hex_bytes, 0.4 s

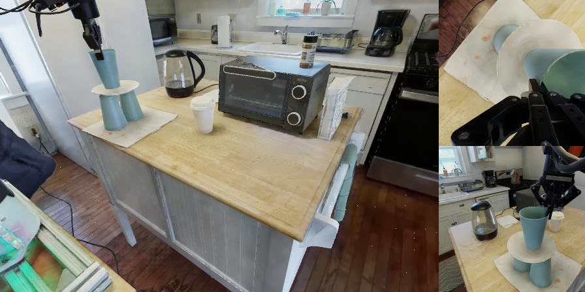R -408 135 803, -3 99 13, -22 -13 97, 3. Camera 405, -2 53 85, 100 3 0

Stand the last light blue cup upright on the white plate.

8027FC7FE800800800FFF
